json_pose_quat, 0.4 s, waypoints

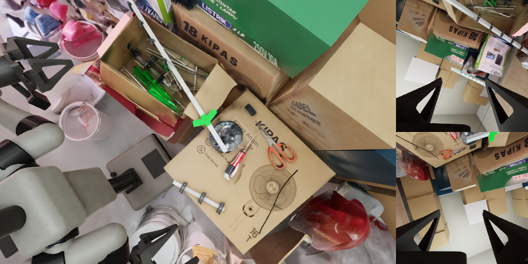R 284 -262 469, 93 1 -37, 9 96 25, 89. L 286 250 473, 91 1 -41, -17 91 -38, 89. Camera 422 -115 904, 6 8 -99, 82 -57 0
{"right": {"position": [0.284, -0.262, 0.469], "rotation": [0.556, 0.110, 0.820, 0.080], "gripper": 0.089}, "left": {"position": [0.286, 0.250, 0.473], "rotation": [0.533, -0.181, 0.819, -0.114], "gripper": 0.089}}

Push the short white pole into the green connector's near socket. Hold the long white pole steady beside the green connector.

{"right": {"position": [0.333, -0.266, 0.381], "rotation": [0.471, -0.041, 0.881, 0.032], "gripper": 0.080}, "left": {"position": [0.333, 0.209, 0.420], "rotation": [0.388, -0.296, 0.859, -0.156], "gripper": 0.082}}
